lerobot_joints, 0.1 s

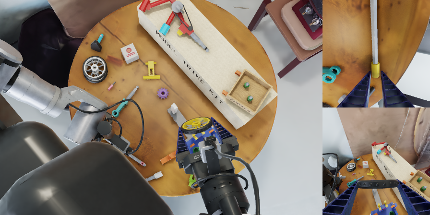R joints -27 -60 63 -118 -36 7 -85, 307 -6 318, 38 83 -40, 91 -42 -1, 80. L joints -16 38 -73 -87 22 55 97, 107 190 16, -4 -4 -100, -97 -24 5, 23. Camera 166 -33 1312, 11 12 -99, 74 -67 0
{"right_j1.pos": -27.2, "right_j2.pos": -60.0, "right_j3.pos": 63.1, "right_j4.pos": -117.8, "right_j5.pos": -36.5, "right_j6.pos": 7.1, "right_j7.pos": -85.4, "right_grip.pos": 77, "left_j1.pos": -16.0, "left_j2.pos": 38.1, "left_j3.pos": -72.6, "left_j4.pos": -87.3, "left_j5.pos": 22.0, "left_j6.pos": 54.6, "left_j7.pos": 97.5, "left_grip.pos": 22}

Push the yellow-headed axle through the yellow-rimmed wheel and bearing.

{"right_j1.pos": -27.2, "right_j2.pos": -60.0, "right_j3.pos": 63.1, "right_j4.pos": -117.8, "right_j5.pos": -36.5, "right_j6.pos": 7.1, "right_j7.pos": -85.4, "right_grip.pos": 39, "left_j1.pos": -16.1, "left_j2.pos": 38.2, "left_j3.pos": -72.8, "left_j4.pos": -87.1, "left_j5.pos": 22.2, "left_j6.pos": 53.8, "left_j7.pos": 98.1, "left_grip.pos": 0}
